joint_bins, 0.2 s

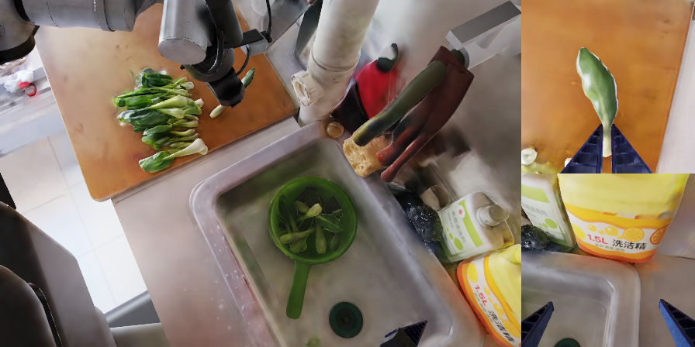R joints -10 -8 -6 -138 -15 87 -93, 437 -217 252, 80 13 -59, 17 -99 1, 103. L joints -29 74 -28 -105 67 77 52, 374 367 152, 21 2 -98, 10 -100 0, 10. Camera 227 -32 854, 17 30 -94, 87 -49 0

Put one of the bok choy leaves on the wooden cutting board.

128 128 128 128 128 128 128 255 128 126 126 130 126 126 129 13
